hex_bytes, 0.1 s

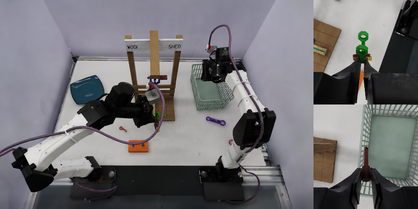R 253 742 601, -18 76 62, 98 8 19, 14. L -8 672 333, 82 53 22, 36 -17 -92, 5. Camera 956, 1 86 51, 100 -1 0

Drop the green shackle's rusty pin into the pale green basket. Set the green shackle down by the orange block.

7FF8047FE7F48037F6FFF7DD8287988BB7187BFFFF
